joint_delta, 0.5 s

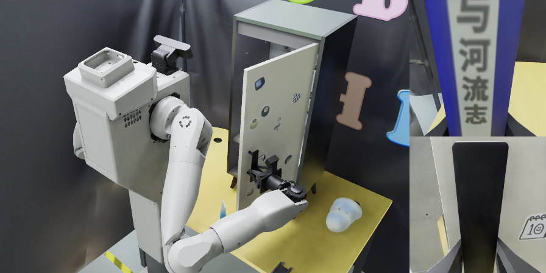R joints 54 -25 -56 127 -50 -6 98, 168 -379 510, 22 97 -6, 98 -22 0, 31. L joints -11 34 -23 -84 30 -25 -24, 540 348 130, 99 12 -5, 12 -99 0, 36. Camera -845 -986 1461, 63 53 -56, 64 -77 0

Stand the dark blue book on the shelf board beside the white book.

R504500499499506508508469 L501505506488498493501464
